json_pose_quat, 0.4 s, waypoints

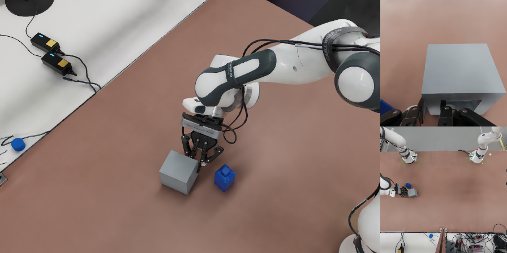R 531 90 49, -19 66 -73, 97 25 -2, 21. Camera 175 534 1227, 33 -39 -86, -76 -64 0
{"arm": {"position": [0.531, 0.090, 0.049], "rotation": [0.299, -0.572, -0.732, -0.217], "gripper": 0.021}}

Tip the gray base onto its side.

{"arm": {"position": [0.542, 0.093, 0.047], "rotation": [0.303, -0.569, -0.727, -0.236], "gripper": 0.000}}
